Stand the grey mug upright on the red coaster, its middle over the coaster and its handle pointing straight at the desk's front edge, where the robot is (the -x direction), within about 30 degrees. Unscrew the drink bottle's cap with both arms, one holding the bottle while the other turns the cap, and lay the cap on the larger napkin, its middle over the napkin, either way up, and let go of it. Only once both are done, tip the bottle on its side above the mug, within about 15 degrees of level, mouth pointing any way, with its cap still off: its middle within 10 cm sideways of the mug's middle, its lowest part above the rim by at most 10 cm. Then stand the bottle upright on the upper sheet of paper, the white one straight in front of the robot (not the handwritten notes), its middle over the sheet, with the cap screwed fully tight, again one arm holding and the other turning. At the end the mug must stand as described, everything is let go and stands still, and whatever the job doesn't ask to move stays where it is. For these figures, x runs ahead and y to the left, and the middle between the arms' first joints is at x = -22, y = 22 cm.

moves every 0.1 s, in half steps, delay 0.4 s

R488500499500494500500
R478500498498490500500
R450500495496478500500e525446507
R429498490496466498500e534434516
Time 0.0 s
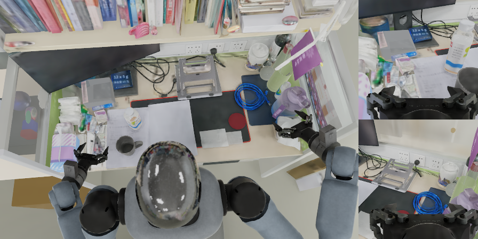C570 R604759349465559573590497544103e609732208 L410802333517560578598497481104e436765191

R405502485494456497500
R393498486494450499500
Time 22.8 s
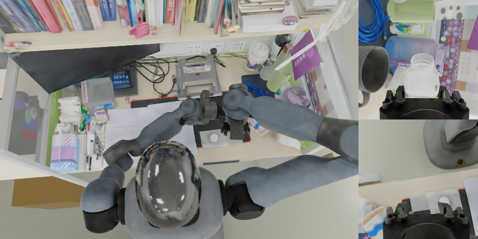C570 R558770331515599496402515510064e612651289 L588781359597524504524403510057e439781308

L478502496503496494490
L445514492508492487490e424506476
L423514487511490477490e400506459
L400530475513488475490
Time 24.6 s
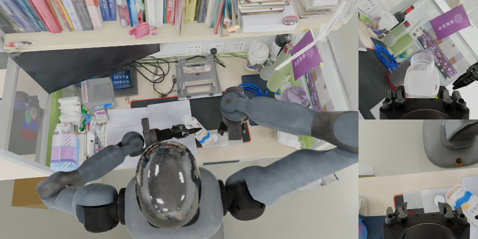C570 R555781335511599499401511500064e611656299 L524792348596510525524423441057e382768273

R472584519497484508500 L472494485544500553490
R480556514499490506500 L479516486534502540490
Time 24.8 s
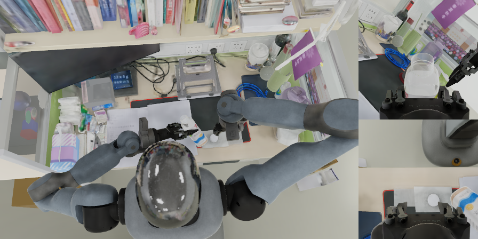C570 R550795339507600500401506489064e609663311 L519792348590531530543447427057e376762272

R491536511500494504500 L485540492525500529490
R496516504 L491554495510500517490
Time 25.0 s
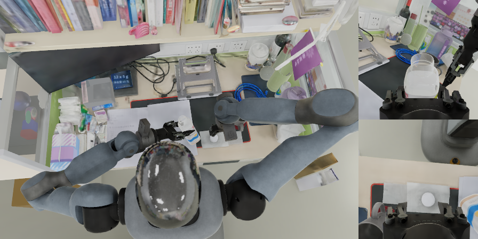C570 R547803341504600501402504482064e608668317 L515792348584541536551465421057e374759273

R498506502 L499550492501500506490e499496510
L496538502e497490512
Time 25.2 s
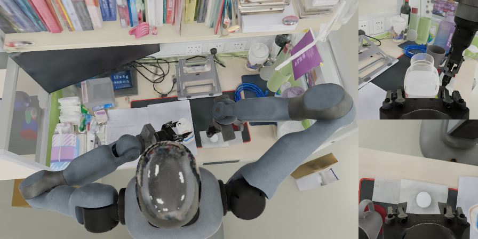C570 R545810343501600500403501477064e607673322 L512792347576549543555487418057e373757274

L494530501
L493514505
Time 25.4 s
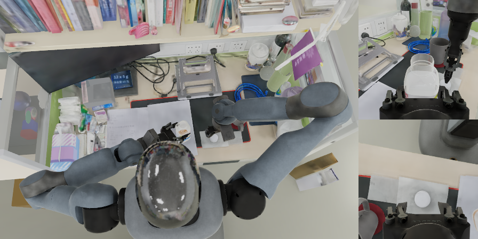C570 R544813344500600500403500475064e606675324 L511796347571552547556498417057e374757274

L496508502
L496506502
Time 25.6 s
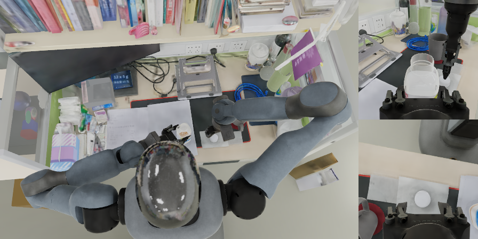C570 R544813344500600500403500475064e606676325 L512801346571553547556499417057e374757275

L496506502
L496506502
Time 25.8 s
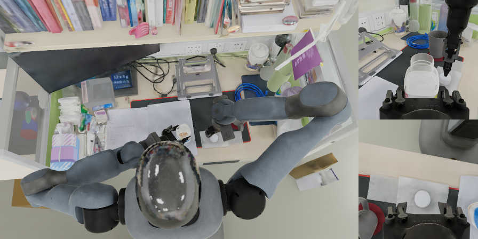C570 R544813344500600500403500475064e606676325 L511802346570553547556499417057e374757276

L496506502
L496506502
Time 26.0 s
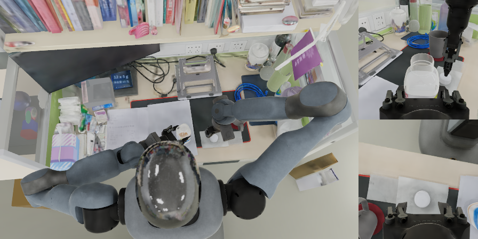C570 R544813344500600500403500475064e606676325 L511802346570553547556500417057e374757276

L496506502
L496506500
L498506500
L498506500
R500512500 L498504500
R500522500 L498504500
R500538498500500500494 L498504500
R500548498500500500494 L498504500
R500542496500500500493 L498504500
R500530498 L498504500
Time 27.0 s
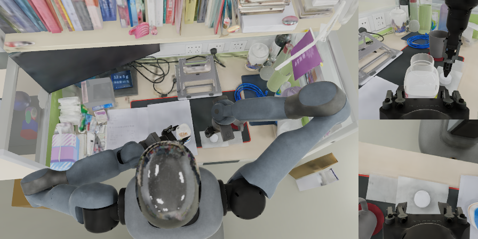C570 R544815344500600500403500475064e606677326 L511802346570553547556500417057e374757276

R500514498500500500460 L498504500
R500504500498500500460 L498504500
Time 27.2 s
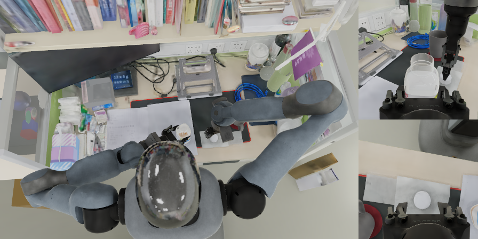C570 R543819344499600500403500475061e605679328 L511802346570553547556500417057e374757276

R500500502500500500460 L498504500
R500500500500500500463 L498504500
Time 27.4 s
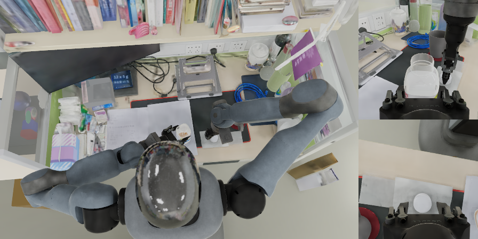C570 R543823344499600500403500475057e604681330 L511802346570553547556500417057e374757276

R500500498500500500463 L498504500
R500500498500498500463 L498504500
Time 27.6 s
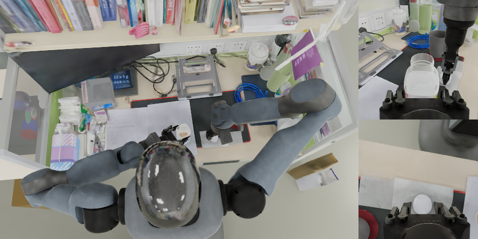C570 R544824344500600500403500476042e603682330 L511802346570553547556500417057e374757276

R500488498 L498504500
R500474498 L498504500
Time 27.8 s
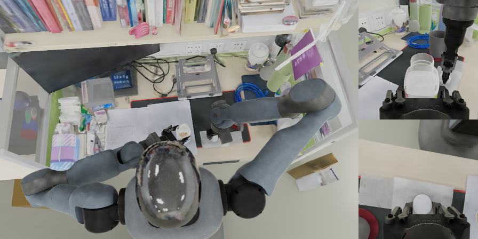C570 R543824344500600500403500476038e603682330 L511802346570553547556500417057e374757276

R500442500 L498504500
R498418502500496500490 L498504500
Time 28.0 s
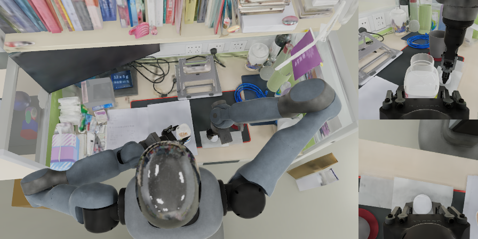C570 R543824344500600500403500475038e603682330 L511802346570553547556500417057e374757276

R489390505502490500490 L498504500
R487374505502486500490 L498504500
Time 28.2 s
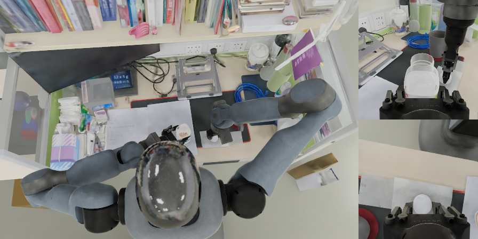C570 R543823344500600500403500475038e604681329 L511802346570553547556500417057e374757276

R477368506502484500490e513438437 L498504500
R471370507504484500490e502440444 L498504500
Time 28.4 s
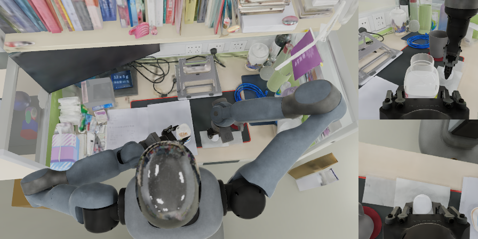C570 R544816343500600499403500475038e605677326 L511802346570553547556500417057e374757276

R445394508504480502490 L498504500
R425416508504476500490 L498504500
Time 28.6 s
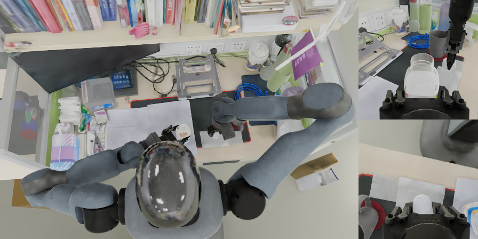C570 R542801343500600499405500469038e607669319 L511802346570553547556500417057e374757276

R401450507502474500490 L498504500
R384474509502472500490 L498504500
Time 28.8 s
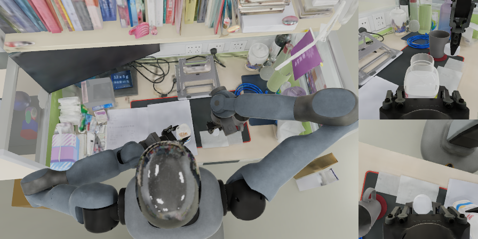C570 R540792343500600498406500466038e607664315 L511802346570553547556500417057e374757276

R393494502500476500490 L498504500
R405500502500482500490 L498504500
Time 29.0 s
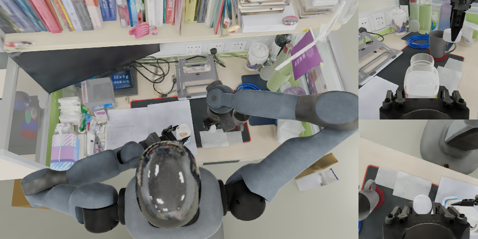C570 R532780343500600499410499457038e602657314 L511802346570553547556500417057e374757276

R435502503502488500490 L498504500
R457502505502492500490 L498504500
